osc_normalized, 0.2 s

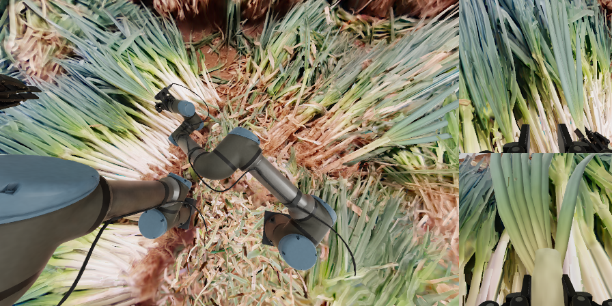R 630 528 248, 33 86 -38, 90 -41 -16, 30. L 420 740 587, 59 9 -81, 62 -69 37, 30. Camera 219 -40 947, 20 10 -98, 14 -99 -7

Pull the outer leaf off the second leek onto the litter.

[0.035, -0.016, -0.003, -0.019, -0.044, 0.011, 0.32, 0.000, 0.000, 0.000, 0.000, 0.000, 0.000, 0.32]
